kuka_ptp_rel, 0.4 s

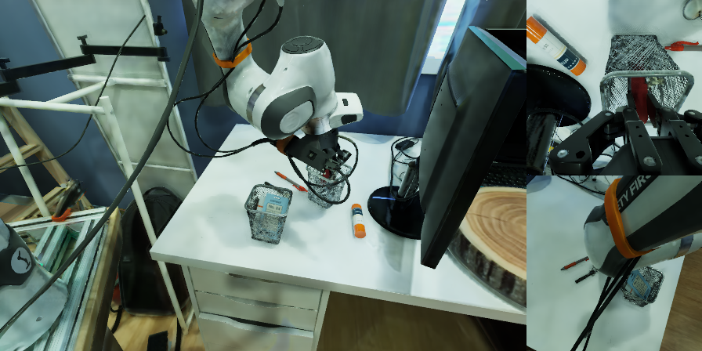R joints 5 34 12 -123 -2 181 -10, 636 207 121, 39 21 -90, -45 89 2, 20. Camera 308 -313 500, 23 79 -57, 96 -28 0

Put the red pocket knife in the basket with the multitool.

PTP_REL {A1 0.55, A2 0.97, A3 -0.55, A4 0.33, A5 0.03, A6 0.69, A7 -0.15}
GRIP(0.0)
